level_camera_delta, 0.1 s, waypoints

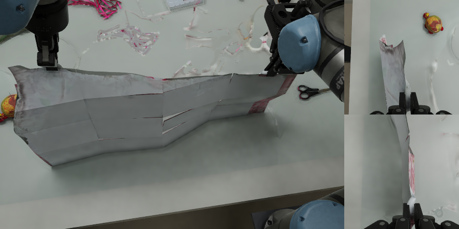R 242 599 432, -24 97 -4, -15 0 99, 9. L -236 478 363, -24 97 -4, -15 0 99, 9. Camera 856, 0 89 46, 100 0 0

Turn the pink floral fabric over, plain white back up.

R499502510500500500491 L498500510500501501492
